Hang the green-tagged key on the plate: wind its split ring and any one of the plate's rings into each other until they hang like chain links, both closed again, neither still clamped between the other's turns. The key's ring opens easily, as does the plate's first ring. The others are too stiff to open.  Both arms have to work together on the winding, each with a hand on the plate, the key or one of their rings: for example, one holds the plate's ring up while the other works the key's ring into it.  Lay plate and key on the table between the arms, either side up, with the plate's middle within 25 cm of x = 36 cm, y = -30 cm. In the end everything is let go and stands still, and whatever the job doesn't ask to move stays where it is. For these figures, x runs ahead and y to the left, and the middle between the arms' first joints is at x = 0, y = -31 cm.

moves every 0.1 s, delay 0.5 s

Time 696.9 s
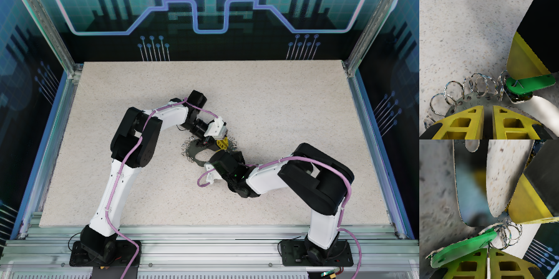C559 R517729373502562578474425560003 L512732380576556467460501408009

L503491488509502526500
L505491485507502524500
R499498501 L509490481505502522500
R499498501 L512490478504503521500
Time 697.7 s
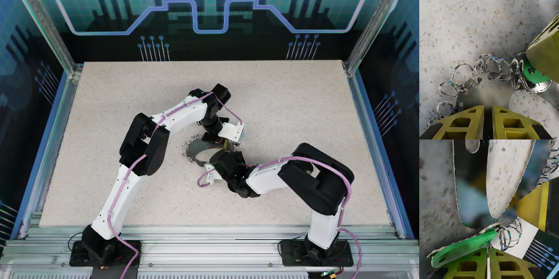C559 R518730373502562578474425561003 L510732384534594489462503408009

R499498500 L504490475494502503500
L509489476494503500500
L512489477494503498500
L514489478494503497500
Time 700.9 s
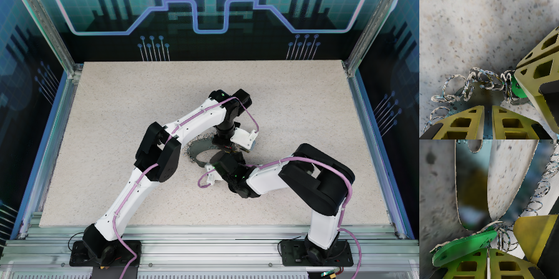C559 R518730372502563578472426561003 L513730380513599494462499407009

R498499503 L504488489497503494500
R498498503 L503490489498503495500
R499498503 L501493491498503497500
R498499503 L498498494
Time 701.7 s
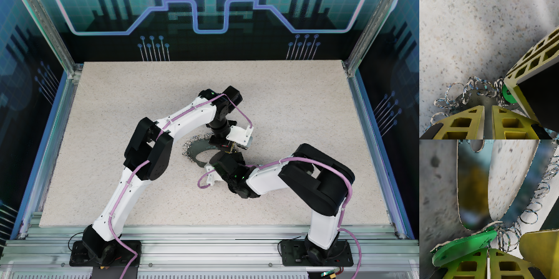C559 R518730372502563577472426561003 L514727377530594486462499407008

R498498503 L498502498
R498498503 L498503499
R498499503 L498503499
R498498503 L498503499
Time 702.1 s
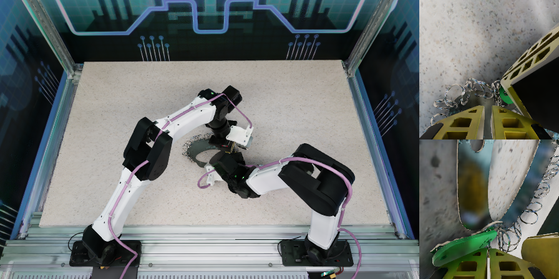C559 R518730372502563577472426561003 L515726376531594486462499408008

R498498503 L498503499
R498498503 L498503499
R499499502 L498502498498498504506
R498498502 L498502498496496506506
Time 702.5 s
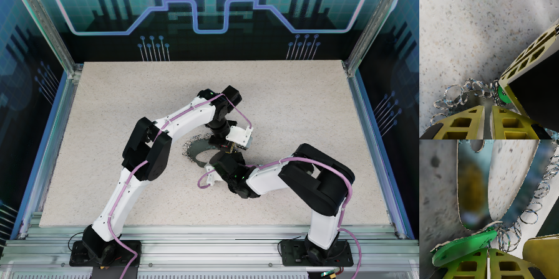C559 R518730372502563577472426561003 L515726376532594486460500408008

R498498502 L498502497494494507500
R498499502 L499505498493492508500
R498499502 L498510501492490509500
R499499502 L496513502492489509500
R499499502 L497515502494491507500
R499499502 L497517502496493506500
R499499502 L498518502497495505500
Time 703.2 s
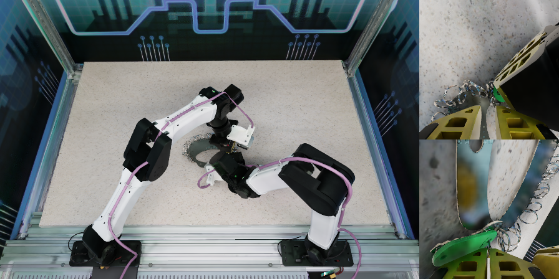C559 R518730372502563577472426561003 L515723375529594485460497408014

R499499501 L499520502497496504500
R499499501 L499521501497496504500
R499499501 L500523501497496504500
R499499501 L499523501497496504500
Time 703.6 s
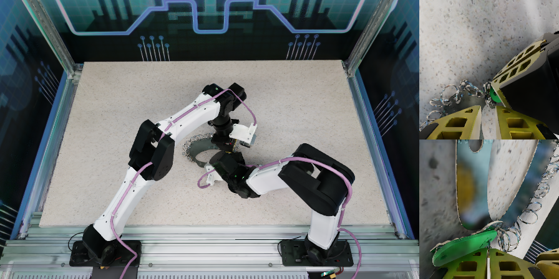C559 R518730372502563577472426561003 L515723375526595481466491406014

R499499501 L500523501498497504500
R499499502 L500523501498497504500
R499499501 L500523501498497504500
R499499501 L500523501498497504500
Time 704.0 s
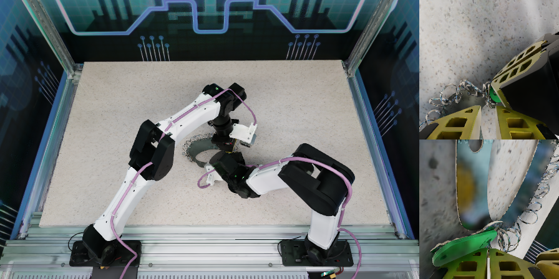C559 R518730372502563577472426561003 L515723375526595481467490406014

R499499501 L500523501498497504500
R499499501 L500522501498498504500
R499499501 L500522501498498503500
R499499501 L500522501498498503500
R499499501 L500522501498498503500
R499499501 L500522501498498503500
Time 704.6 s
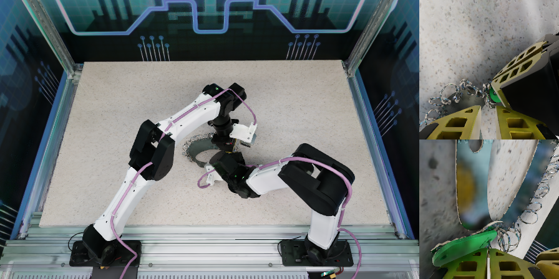C559 R518730372502563577473426561003 L515723375526595481468490406014

R499499501 L500522501498498503500
R499499501 L500522501498498503500
R500500500 L500500500500500500500
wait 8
L500504500
L499506500
L499509501499499501500
L499511501
L499514501499499502500
L498516501498499502500
L498518501498499503500
L498521501498498503500
L497523502498498504500
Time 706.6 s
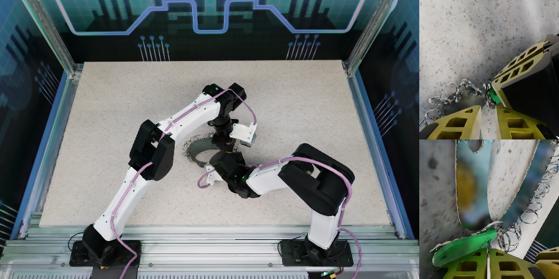C559 R518730372502563577473426561003 L515723375526595481469490406014

L497525502497498504500
L497525502497498504500
L497525502498498504500
L497525501497498504500
L497525501497498504500
L497524501497498504500
L497525501497498504500
L497524501497498504500
L497524501497498504500
L497524501497498504500
L497524501497498504500
L497524501497498504500
L497524501497498504500
L497524501497498504500
L500500500500500500500
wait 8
L498500502
L497498504
R501500500501498501498 L495499504498499497500
R501500499501496502498 L494500505497498493500
R501499498502494502498 L492502505496498490500
R502499498503492503498 L492503505496497488500
R503499497502491503498 L494503505497498488500
R504499497502491502498 L497502505498499488500
R505500496501493500498 L500500505500500491500
R505500496501493500498 L500499505501500494500
R506500495501493500498 L501498505501500496500
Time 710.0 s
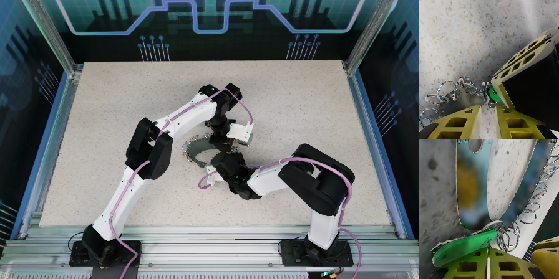C559 R517730372499562579472424559003 L513724375530593479470489405014

R507500494501492500498 L501496506502500496500
R505500491501490499498 L503491515505499495500
R503499491501492499498 L501491520506498495500
R502499491501494498498 L500491520507498496500
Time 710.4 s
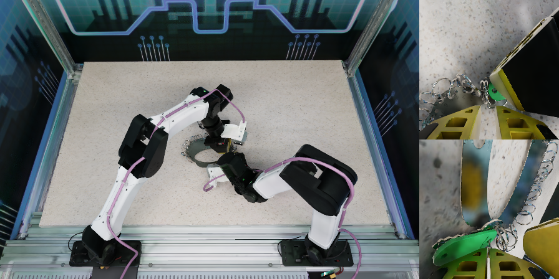C559 R517730373490559580472421555003 L511726375538590477471487405014

R502499491500496497498 L501492519507499496500
R503499491500497497498 L501492518507498496500
R503499492500497497498 L501492516506498497500
R503499492500498497498 L501493511504499498500
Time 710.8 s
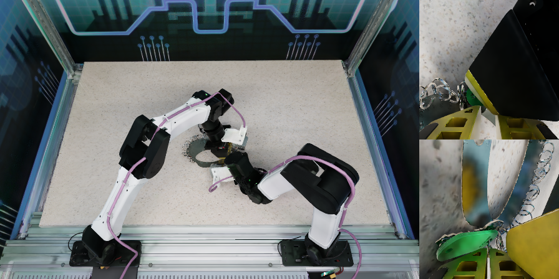C559 R518730373485558580473419552003 L512728371537588472469483406014

R503499495 L501493505503500499500
R502500497 L501493503
R502500497 L501494503
R501501498 L501494502
